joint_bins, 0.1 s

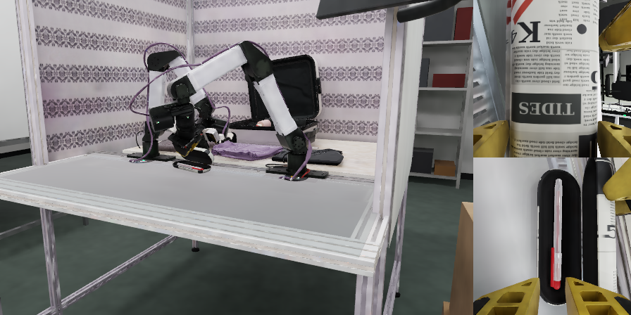R joints 135 119 90 -73 39 57, -172 11 84, 56 34 -76, 83 -24 51, 16. L joints -68 96 39 -45 64 28, -73 69 58, -87 -21 -44, -47 13 87, 60. Camera -1213 -687 312, 88 44 -20, 45 -89 0

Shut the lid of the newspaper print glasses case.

130 116 121 130 119 128 47 125 121 125 134 123 121 149
